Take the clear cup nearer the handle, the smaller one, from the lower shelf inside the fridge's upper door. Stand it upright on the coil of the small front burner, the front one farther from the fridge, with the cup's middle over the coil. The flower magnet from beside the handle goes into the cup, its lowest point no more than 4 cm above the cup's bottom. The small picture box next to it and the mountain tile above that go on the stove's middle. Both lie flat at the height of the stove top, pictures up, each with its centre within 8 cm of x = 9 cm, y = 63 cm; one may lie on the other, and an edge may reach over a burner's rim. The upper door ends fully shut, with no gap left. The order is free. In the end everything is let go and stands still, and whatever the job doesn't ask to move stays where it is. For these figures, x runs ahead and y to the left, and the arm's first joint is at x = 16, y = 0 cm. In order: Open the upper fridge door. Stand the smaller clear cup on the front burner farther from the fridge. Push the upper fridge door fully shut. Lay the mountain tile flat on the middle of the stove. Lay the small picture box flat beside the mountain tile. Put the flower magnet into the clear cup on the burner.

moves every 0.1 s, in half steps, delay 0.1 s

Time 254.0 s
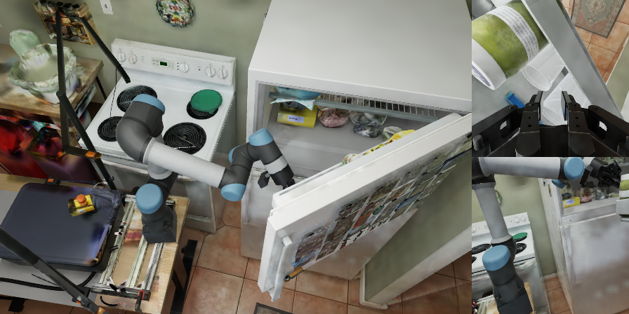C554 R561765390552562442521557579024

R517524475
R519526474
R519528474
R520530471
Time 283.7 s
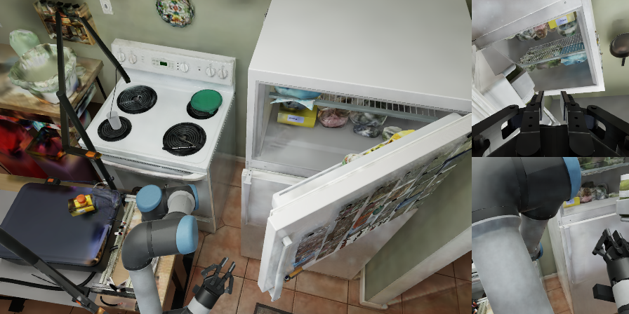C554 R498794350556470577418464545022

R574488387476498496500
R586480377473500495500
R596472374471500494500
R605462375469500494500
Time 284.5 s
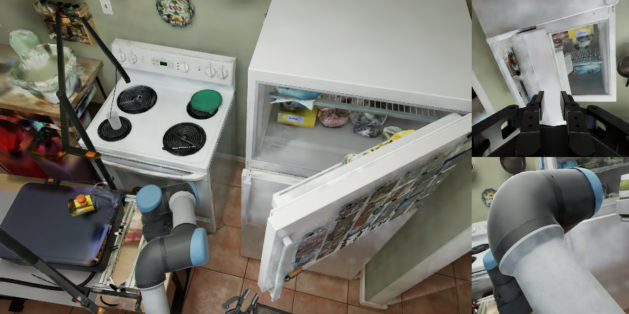C554 R518788321555485582417479551022

R613426439468498488500
R605424456471500489500
R597428471473500488500
R585432483475500489500
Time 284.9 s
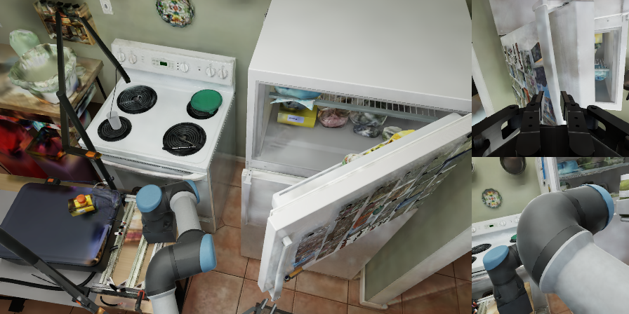C554 R531779313554494584416489553022

R572440493480498489500
R557450500483498492500
R541464503489498494500
R528478505492500497500
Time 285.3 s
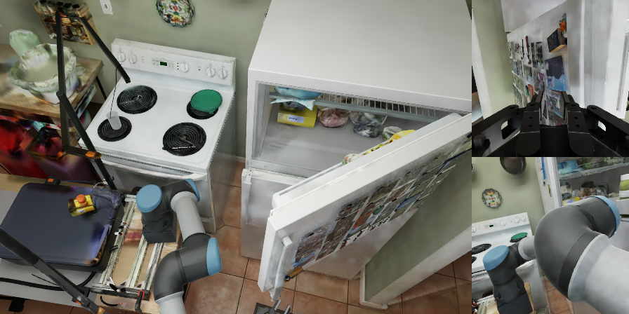C554 R540772311553499584416497553022

R518488505
R511494504
R506498504
R506500504
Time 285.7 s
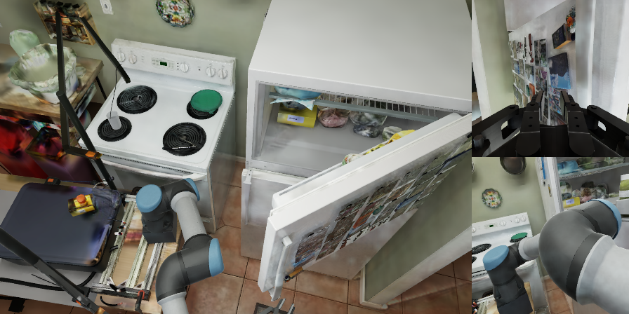C554 R542770311554501584416500554022

R503500503
hold
hold
hold
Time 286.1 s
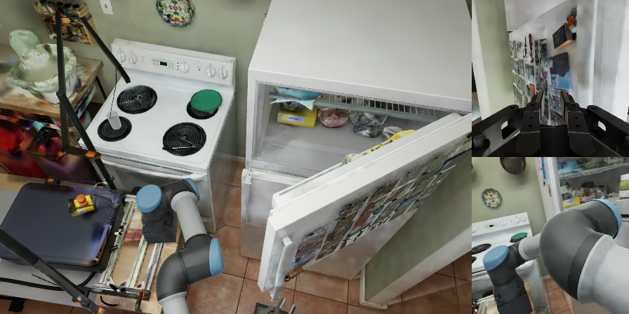C554 R543770311554501584416500554022

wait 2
R493500510
R488500521
R484500532
R478498539
R475496542
R478494534
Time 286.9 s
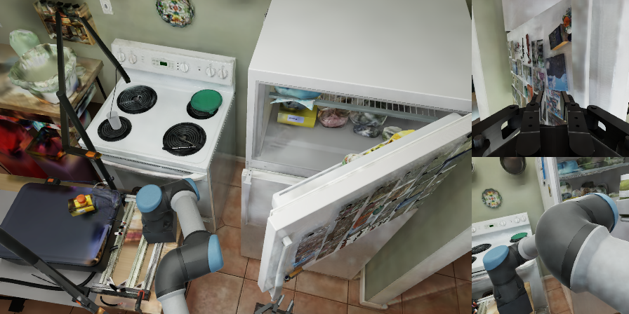C554 R542771314553501585415499553022

R478494534
R476494535499498498500
R475494538
R473494541
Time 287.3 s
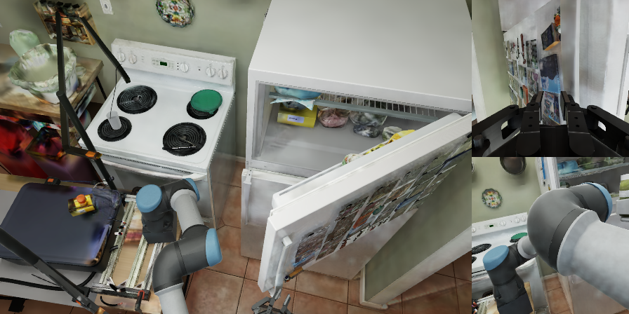C554 R540771319553500585415499553022

R472494544
R472494544499498498500
R473494546
R473494543
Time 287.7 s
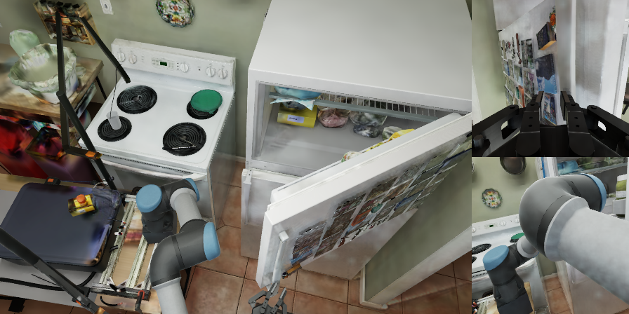C554 R537771324552500585415499552022

R473494543497498499500
R473494543
R474494545497496499500
R474496545
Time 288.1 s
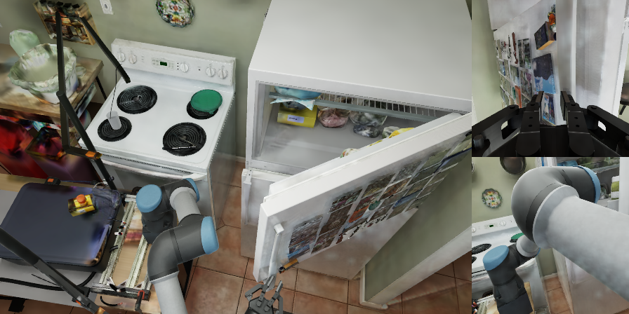C554 R534771329552500586414499552022

R474496545
R475496547
R475496547
R477494541500498500500
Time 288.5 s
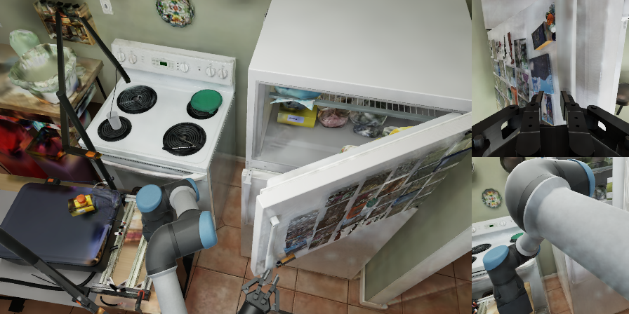C554 R532771334550500586414500550022

R477494541
R478494543
R477496546497498499500
R478496548
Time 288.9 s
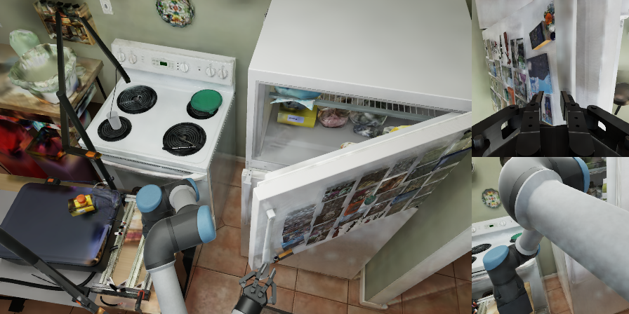C554 R529771339550500587413499550022

R478496548497498499500
R478496548
R479496549500496500500
R481496544
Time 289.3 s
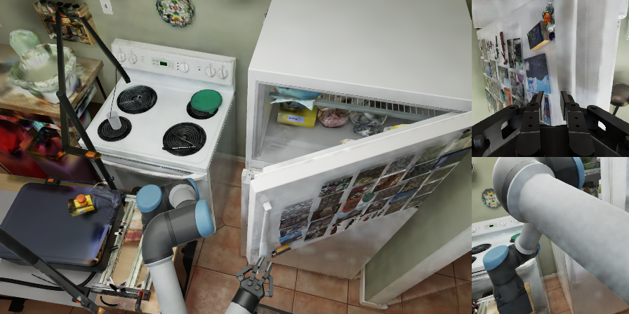C554 R527771344549500587413500549022

R481496544
R481496546
R482496548
R483496550497498499500
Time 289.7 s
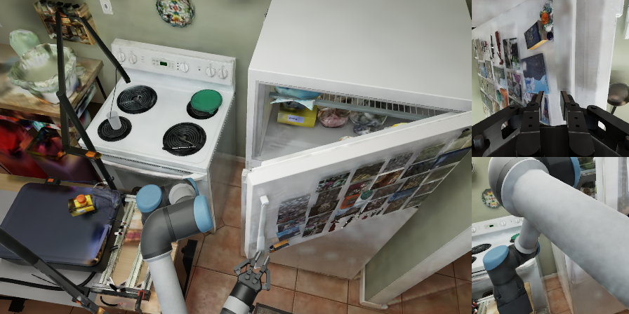C554 R525771349548500588412499548022

R482496552
R482496552497496499500
R482496552
R484496547
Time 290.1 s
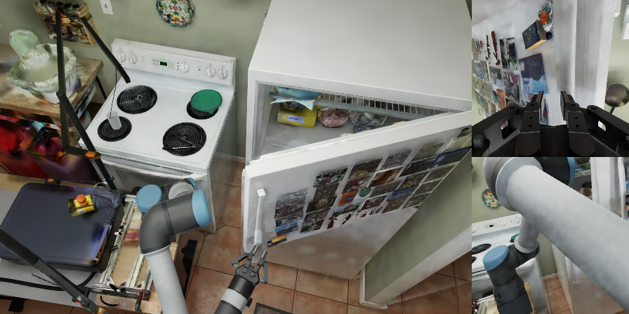C554 R523771355547500588412499547022

R487496548
R487496548
R486496551500496500500
R486496551
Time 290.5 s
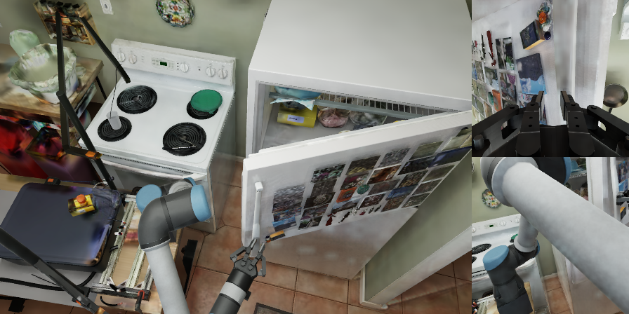C554 R522771360546500589411500546022

R487496552
R485498553
R485498553
R487498548497498499500
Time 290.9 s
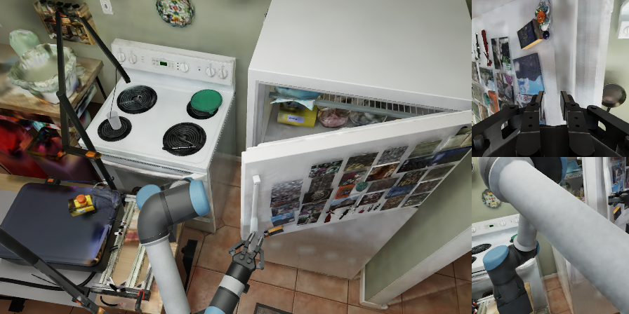C554 R520771365545500589411499545022

R489498547
R489496549497496499500
R490496551
R488496552
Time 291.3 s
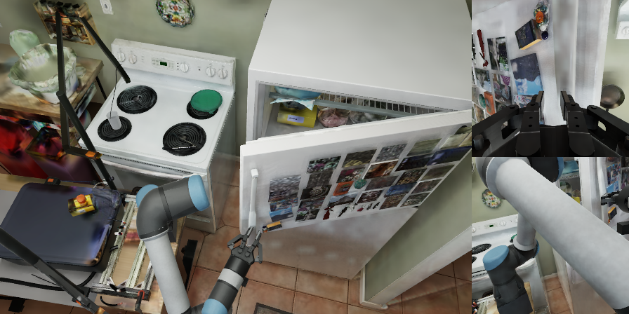C554 R519771371545500590410499545022

R489498553
R489498553
R489498553500496500500
R490498551
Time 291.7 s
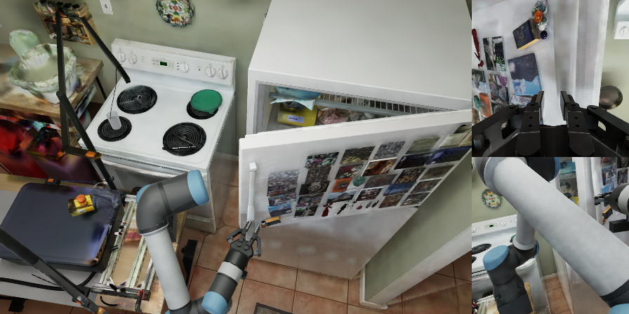C554 R518771377544500590410500544022

R490498551
R490498551
R491498553
R491498553499498498500
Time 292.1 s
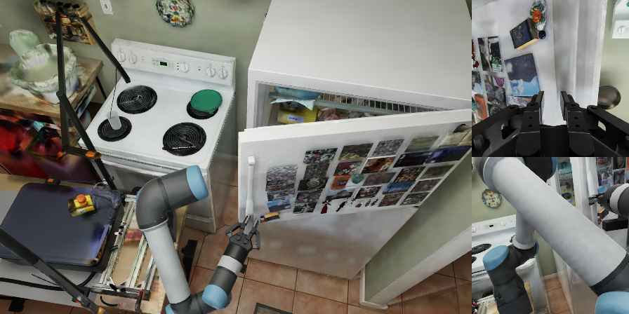C554 R517771382542500591409499542022

R492498554
R492498554
R492498554497496499500
R493498547
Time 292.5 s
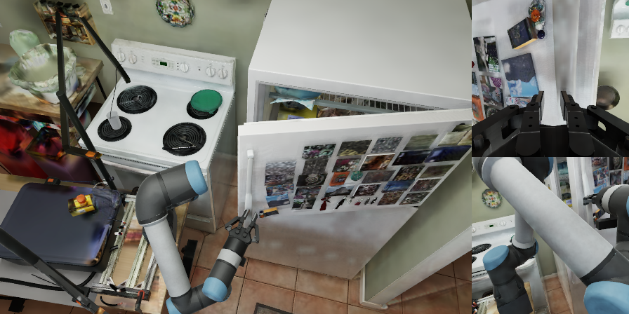C554 R516771388542500591409499542022

R494498549
R494498549
R495498551
R496498553500498500500
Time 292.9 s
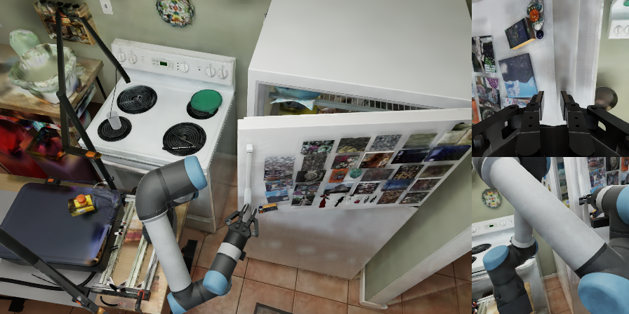C554 R516771393541500591409500541022

R496498553
R496498553
R495498555499496498500
R496498548
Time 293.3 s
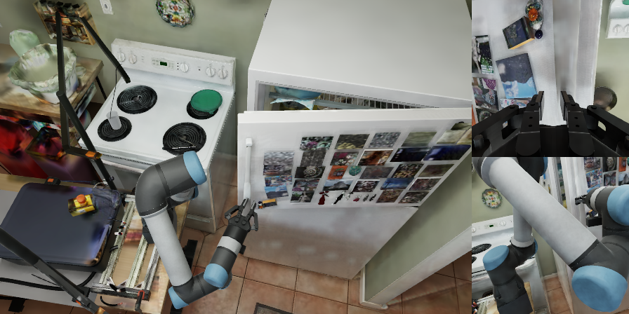C554 R515771399540500592408499540022

R496498548
R497498550
R497498550
R497498552499498498500
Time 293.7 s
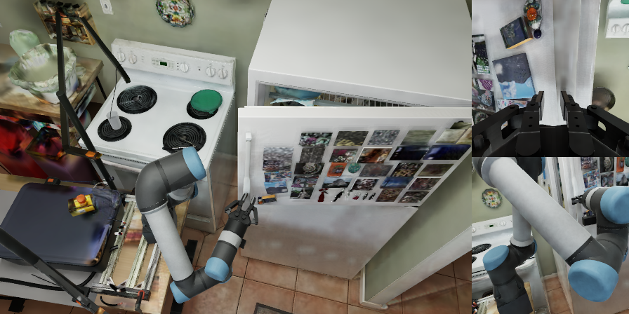C554 R515771404539500592408499539022

R498498554
R498498554499496498500
R498498554
R498498549
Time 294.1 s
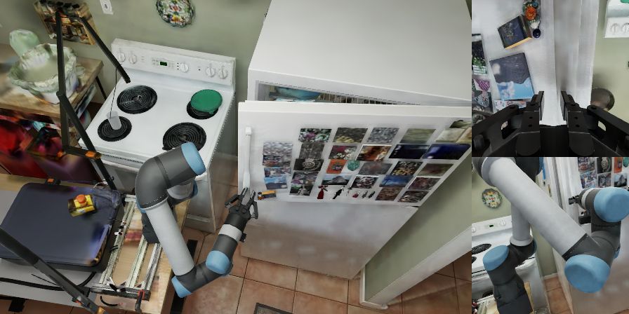C554 R515771411538499593407500538022

R498498549
R498498549
R499498551498498501500
R500498553
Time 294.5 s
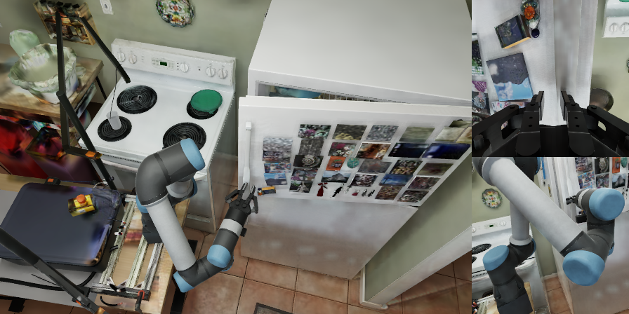C554 R515771416537499593407500537022

R501498555
R501498555497496499500
R502498556
R501498550
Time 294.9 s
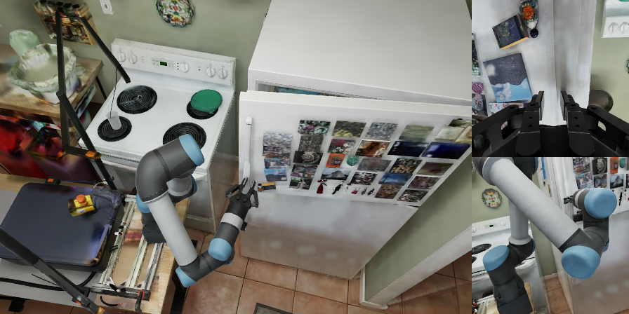C554 R515771422536500593407499536022

R503498549
R503500549
R503500549500498500500
R504500551
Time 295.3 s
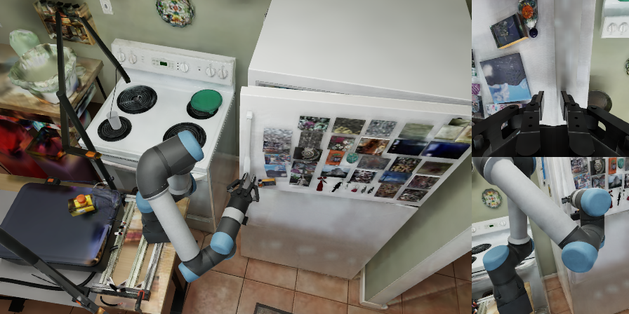C554 R516771427535500594406500535022

R504498553
R504498551500498500500
R503498549
R502498547499498498500
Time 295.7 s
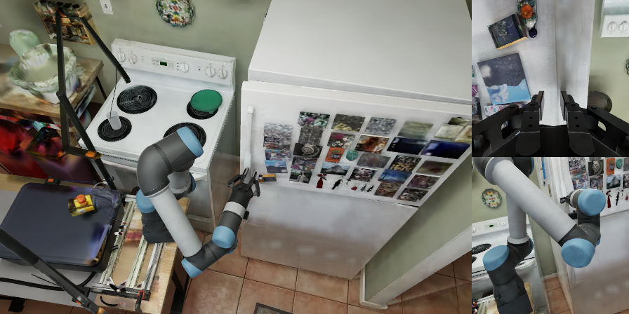C554 R517771433534500594406499534022

R501498537
R501500535
R501500530
R500500524
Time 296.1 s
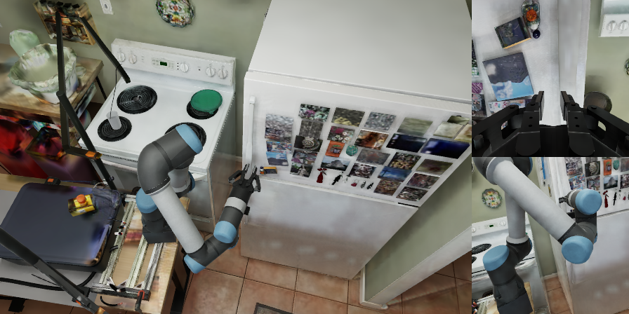C554 R517771438534500594406499534022

R499498522499498498500
R500498520
R499498518
R499498516
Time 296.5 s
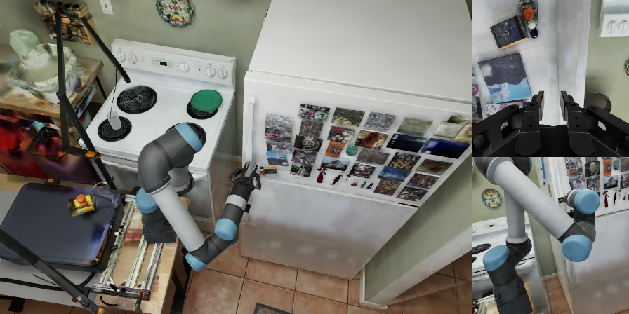C554 R517771440533500594406500533022

R500498513
R499498512
R500498509
R499498507
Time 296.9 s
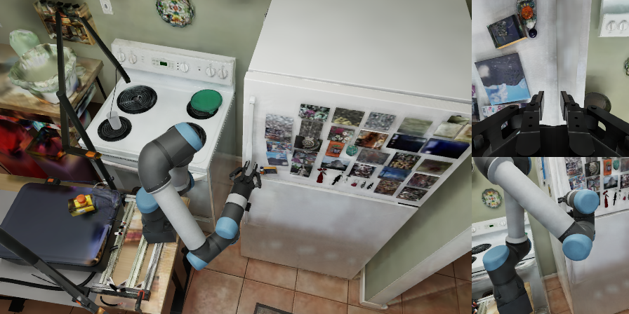C554 R518771441533500595405500533022

R496498502500500500540
R495498498500500500540
R495496494500500500540
R494496492500500500540
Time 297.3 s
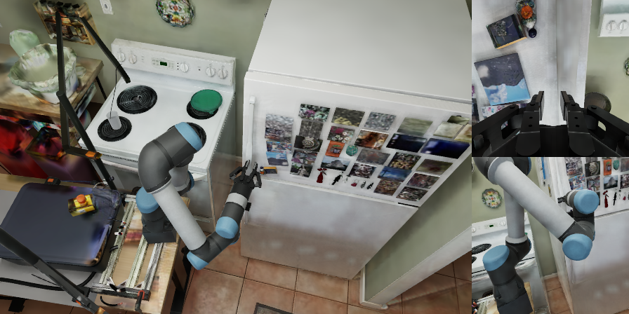C554 R518771442533500595405500533027

R495494489499500498540
R494488487499500498539
R495484485497500499525
R496476486497500499523
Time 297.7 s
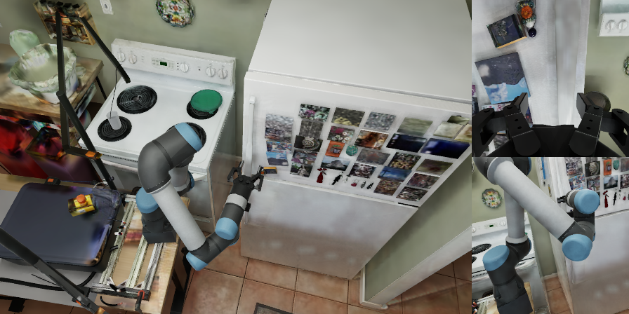C554 R517770441532499595405499532066

R496472486497500499516
R496476491
R497482493
R497488497
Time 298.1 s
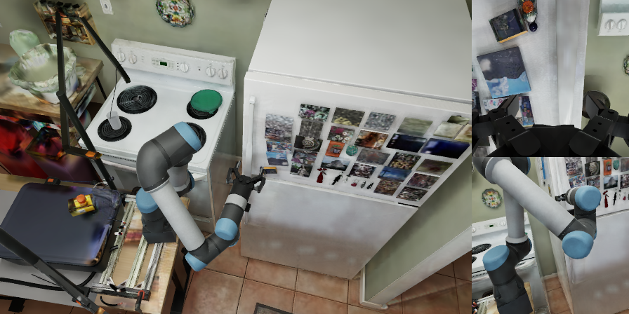C554 R517768439532500595405499532085

R497492499
R497494499
R497494499
R499496498
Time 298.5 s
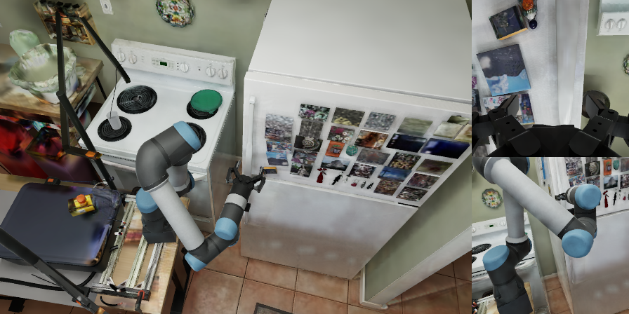C554 R517767439532500595405500532085

hold
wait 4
R513502500500498496500
R549504502497494488500
R594508508493488475500
